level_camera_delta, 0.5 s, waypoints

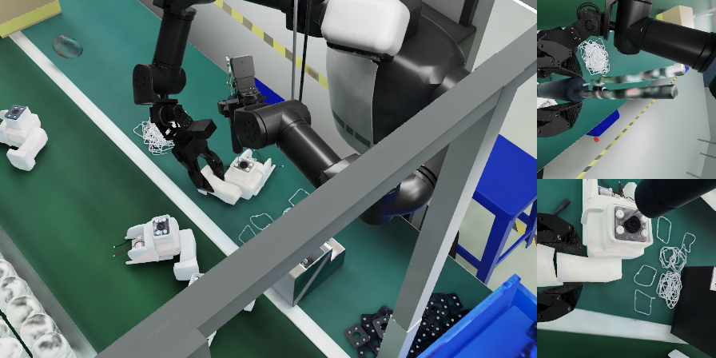R -146 1497 1109, 47 84 -28, -49 -1 -87, 43. L -85 1205 1147, -23 59 77, 96 2 27, 34. Camera 1545, 0 80 60, 100 0 0

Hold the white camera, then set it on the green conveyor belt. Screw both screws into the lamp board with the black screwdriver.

R500500500500500500457 L503497495497499498466
